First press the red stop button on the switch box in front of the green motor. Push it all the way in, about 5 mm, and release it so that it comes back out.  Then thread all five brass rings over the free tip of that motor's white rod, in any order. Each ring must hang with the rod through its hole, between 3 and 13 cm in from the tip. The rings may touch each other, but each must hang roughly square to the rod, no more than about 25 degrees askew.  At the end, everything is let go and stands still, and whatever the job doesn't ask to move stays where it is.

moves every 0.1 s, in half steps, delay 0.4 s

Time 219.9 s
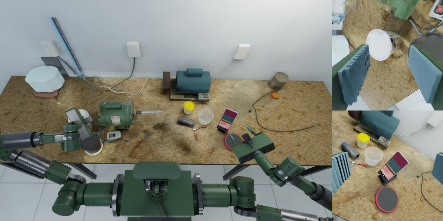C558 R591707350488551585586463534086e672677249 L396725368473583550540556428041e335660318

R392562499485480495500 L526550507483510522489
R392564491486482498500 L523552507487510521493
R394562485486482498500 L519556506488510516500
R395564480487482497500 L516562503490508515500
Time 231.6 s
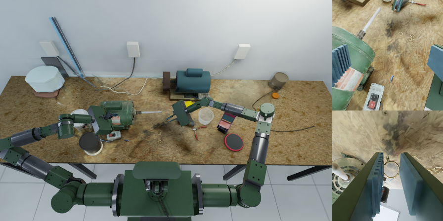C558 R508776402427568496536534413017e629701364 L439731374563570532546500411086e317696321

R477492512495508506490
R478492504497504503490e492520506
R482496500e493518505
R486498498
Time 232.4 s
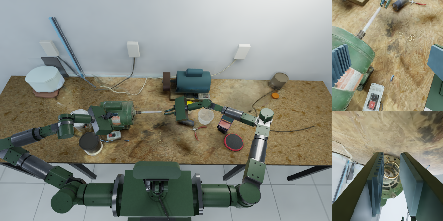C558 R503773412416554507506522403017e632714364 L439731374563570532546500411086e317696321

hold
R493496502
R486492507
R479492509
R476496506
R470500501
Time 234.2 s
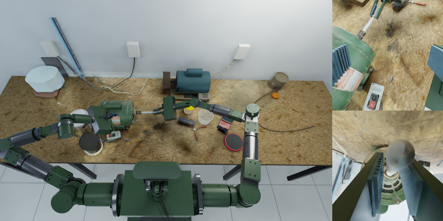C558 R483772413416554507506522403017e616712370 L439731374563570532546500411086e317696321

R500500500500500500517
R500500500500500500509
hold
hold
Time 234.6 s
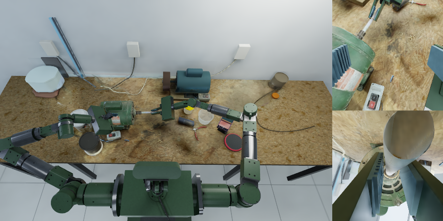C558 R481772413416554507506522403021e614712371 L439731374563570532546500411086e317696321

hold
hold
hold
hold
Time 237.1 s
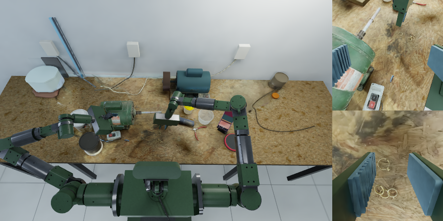C558 R498783387486599506598514512034e585680367 L439731374563570532546500411086e317696321

R489522501505492494500
R489520504
R493514502
R497508500
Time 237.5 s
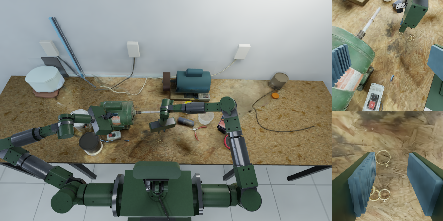C558 R497786384494599515596501529034e575676365 L439731374563570532546500411086e317696321

hold
hold
hold
hold
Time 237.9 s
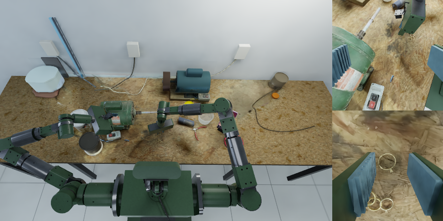C558 R495789384496599516595499531034e571678365 L439731374563570532546500411086e317696321

R497506503
R495512503
R494514500
R494512500
R496510502
R499508502e505514507
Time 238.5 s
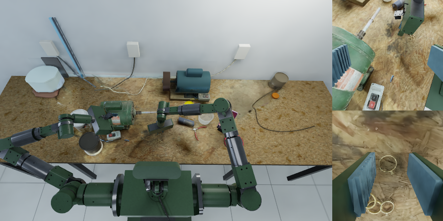C558 R494790385496599516595499531034e570678365 L439731374563570532546500411086e317696321

Re508512507
hold
hold
hold
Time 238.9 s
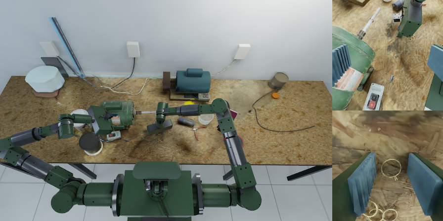C558 R493793385496599516595499532033e569680366 L439731374563570532546500411086e317696321

R500500500500500500467
R500500500500500500467
R500500500500500500481
R500500500500500500481
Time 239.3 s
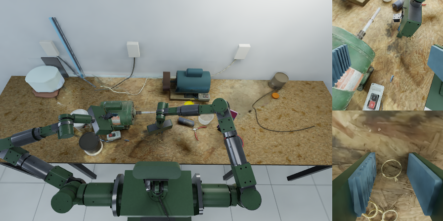C558 R493793385496599516595499532033e570682366 L439731374563570532546500411086e317696321

R500500500500500500481
R500486500497504503490
R500470500496506505490
R505450510484524515490
R508434518475540526490
R518452534467554535490
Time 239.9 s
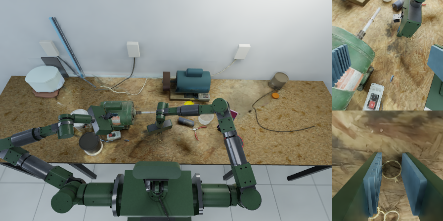C558 R493793385495599516595500532021e571682366 L439731374563570532546500411086e317696321

R526472546460564540490
R530484550456566541490
R530488550457564540490
R531488553457566540490
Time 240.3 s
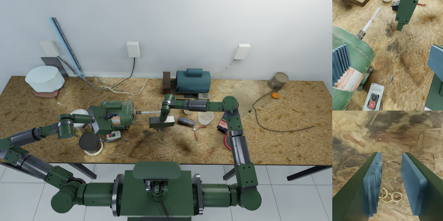C558 R494782387483599505598516510021e582682368 L439731374563570532546500411086e317696321

R532488552459566541490
R528486551459564541490
R532486552459562538490
R526488544465554534490
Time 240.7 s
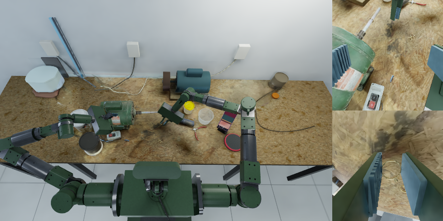C558 R500778399450586490577538449021e609697370 L439731374563570532546500411086e317696321

R522492535472546529490
R515492529479534521490
R509492523484526515490
R495492515487518512490
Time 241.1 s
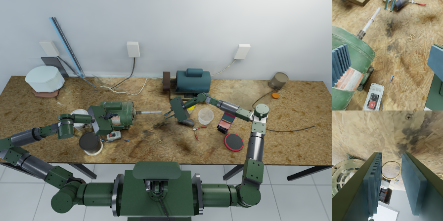C558 R505776408427568495538535414021e625708367 L439731374563570532546500411086e317696321

R484492510492514509490
R480494504496506505490
R482494500
R486496498
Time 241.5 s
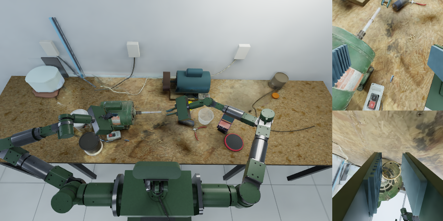C558 R507774413417556505511525404021e633715363 L439731374563570532546500411086e317696321

R490498499
R496498502
hold
hold
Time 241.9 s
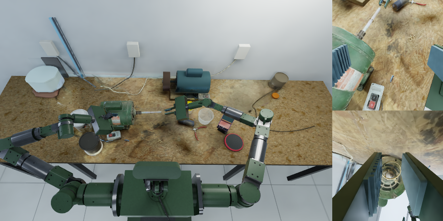C558 R503773414416554506507522403021e632716364 L439731374563570532546500411086e317696321

hold
R492498501
R483498498
R479496497
R474496499
R467498498
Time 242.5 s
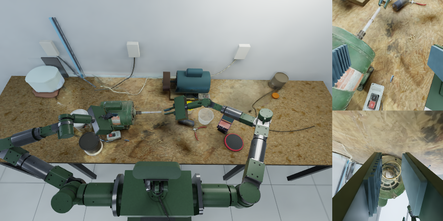C558 R503773414416554506507522403021e631716364 L439731374563570532546500411086e317696321

R463500497
R462500498
R462500498
R463500497
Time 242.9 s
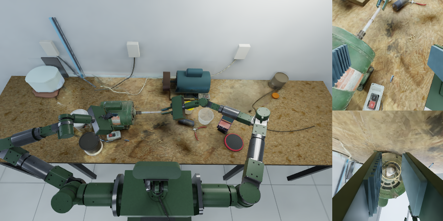C558 R498772414416553506506522403021e628715366 L439731374563570532546500411086e317696321

R463500497
R467500498
R476500497
R484500500
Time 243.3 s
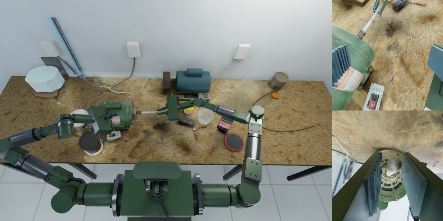C558 R490772413416553506506521403021e622714369 L439731374563570532546500411086e317696321

R490500499
R496500499500500500514
R498500499500500500514
R500500500500500500507
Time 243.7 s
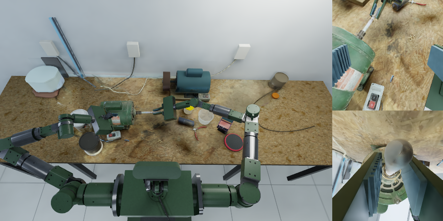C558 R483772413416553506506522403021e617714370 L439731374563570532546500411086e317696321

hold
hold
hold
hold
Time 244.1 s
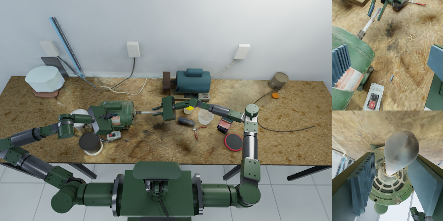C558 R483772413416553506506522403034e616714370 L439731374563570532546500411086e317696321

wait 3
R514498502
R530498502
R561494503
R584492504
R591494499507492498500
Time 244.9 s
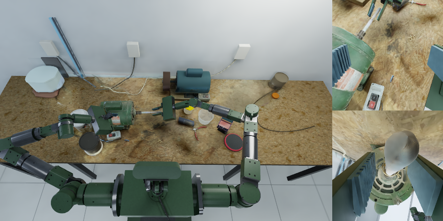C558 R483772413416553506506522403034e617714370 L439731374563570532546500411086e317696321

R586496490517480496500
R546506471533456492500
R509514453545438488500
R493516447549432490500
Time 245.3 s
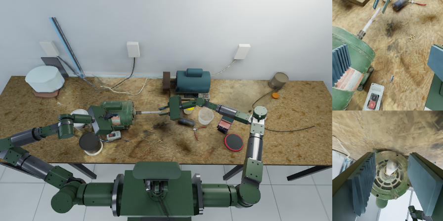C558 R496771413416554506508523403034e626714367 L439731374563570532546500411086e317696321

R492516445549430490500
R492516445549432487500
R492518445549432487500e457470516
R492516448550430488500
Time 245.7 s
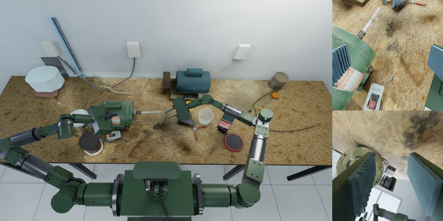C558 R505772406420559491543546422034e630716365 L439731374563570532546500411086e317696321

R492516448550430488500
R492516448550432488500
R492516448552430486500
R494514449550430488500
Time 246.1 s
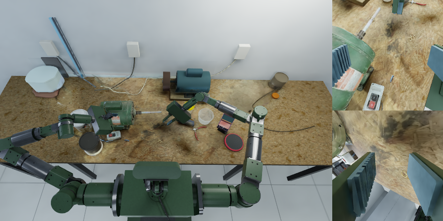C558 R504776394435572477576561477034e622713368 L439731374563570532546500411086e317696321

R492516448550430488500
R492516451550434488500
R494514452549436490500e454440497
R494512461540446490500e459446496
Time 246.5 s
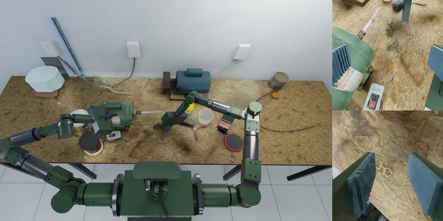C558 R502779383455586478576550541034e613705371 L439731374563570532546500411086e317696321

R494508471532458491500
R493510478524466494500
R494512482520472496500
R492518491515480498500
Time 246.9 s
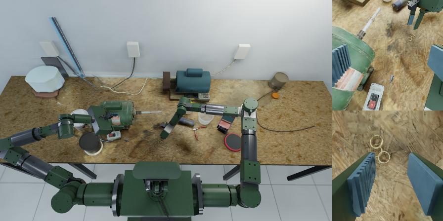C558 R501783373470595493546522586034e604695371 L439731374563570532546500411086e317696321

R490522496511486496500
R490520502504492498500
R490518502
R493514502
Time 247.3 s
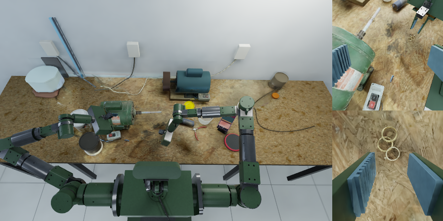C558 R500786368474597504523503597034e598691370 L439731374563570532546500411086e317696321

R496508502
R497504500
hold
hold
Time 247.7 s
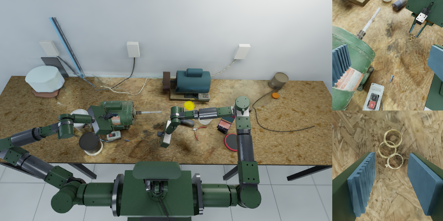C558 R498789369475597504520501598034e595692371 L439731374563570532546500411086e317696321

hold
R499502502
R497504503
R497504503
R497506503
R497504503
R497504503
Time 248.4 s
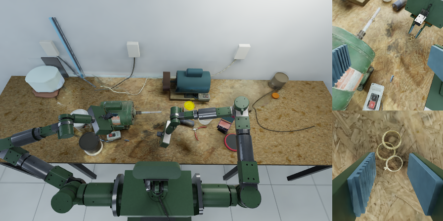C558 R498790369475597504520501598034e595692371 L439731374563570532546500411086e317696321

R497506503
R497506503
R499504502
R499504502
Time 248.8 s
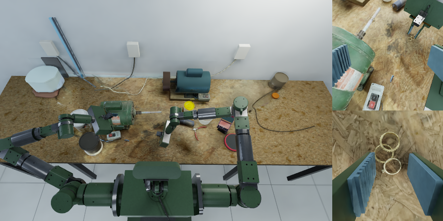C558 R497791370475597504520501598034e594693372 L439731374563570532546500411086e317696321

R499504502
R500504500
R500504500
R500504500
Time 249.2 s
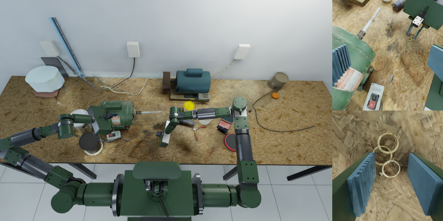C558 R497792370475597504520501598034e594694372 L439731374563570532546500411086e317696321

R500500500
R500500500
R500500500
R500496500
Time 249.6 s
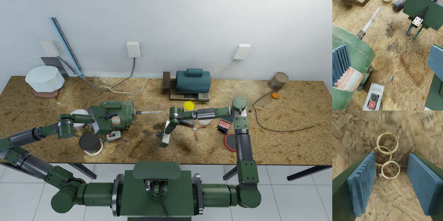C558 R497793370475597504519501598034e593694372 L439731374563570532546500411086e317696321

R503496500
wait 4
R500500500500500500467
R500500500500500500467
R500500500500500500481
R500500500500500500481
R500500500500500500481
R500484500496506502490
R500468500492512501490
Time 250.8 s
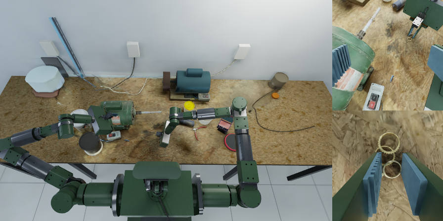C558 R497793370475597504519501598021e594694372 L439731374563570532546500411086e317696321

R502450510476532503490
R506440521462550507490
R511458536452564509490
R515478547450572509490
R516488548447572509490
R515492553445574511490
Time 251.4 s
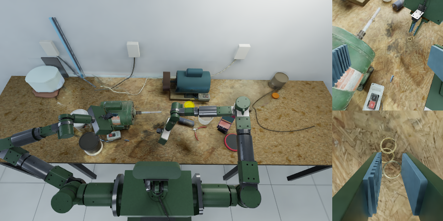C558 R497785371473596496536513592021e597694371 L439731374563570532546500411086e317696321

R515492553447572509490
R515492553447572509490
R517492554445574511490
R518492555445574511490e549526487
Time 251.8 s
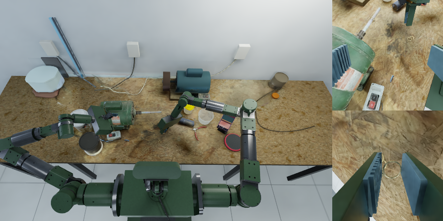C558 R500779381460589478574545550021e607701371 L439731374563570532546500411086e317696321

R517492554447572509490e546518487
R518492555447572509490
R517492554448572511490
R518494555450572509490
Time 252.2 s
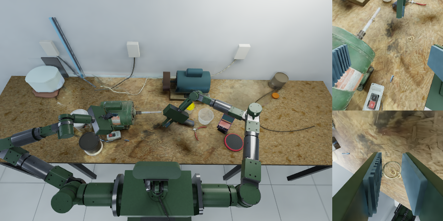C558 R503777392439575472580558482021e617710370 L439731374563570532546500411086e317696321

R515494547457558507490
R513494537465548507490
R506494529472538505490
R504498522478530504490e514510493
